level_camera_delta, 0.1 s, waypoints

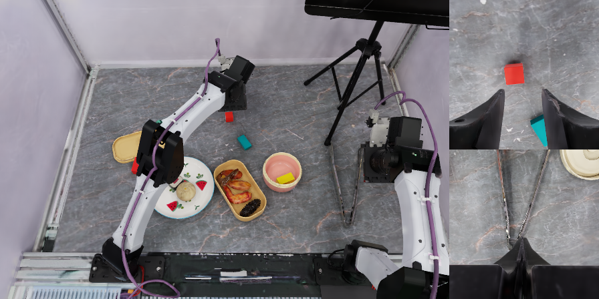R 348 813 379, 1 88 47, 100 0 -1, 0. L -3 890 668, 0 82 58, 100 -3 4, 39. Camera 969, -3 87 49, 100 3 0

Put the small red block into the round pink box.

R500500500500499500500 L489507508501492504501
